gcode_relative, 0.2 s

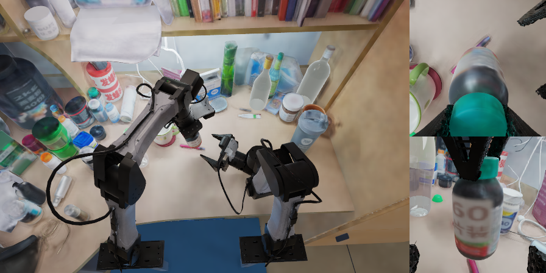R 327 -39 123, 53 85 -4, 84 -52 17, 84. L 360 26 176, 12 -12 -99, -84 -55 -4, 39. Camera -88 -14 897, 51 -1 -86, -4 -100 -1

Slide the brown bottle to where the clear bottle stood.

T1 G91 G1 X1.8 Y2.3 Z-0.3 A0.0 B0.3 C-0.2 S84.3
T2 G91 G1 X-0.9 Y-0.4 Z-0.2 A0.0 B0.2 C-0.2 S22.6
